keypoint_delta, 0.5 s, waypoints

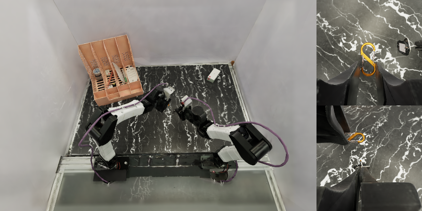R 85 857 469, -63 26 73, 76 0 65, 2. L 12 867 503, 54 69 48, 67 -1 -74, 21. Camera 959, -3 86 50, 100 3 0

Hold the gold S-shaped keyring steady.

R488493510502491505495491499 L501485495496487521526486490
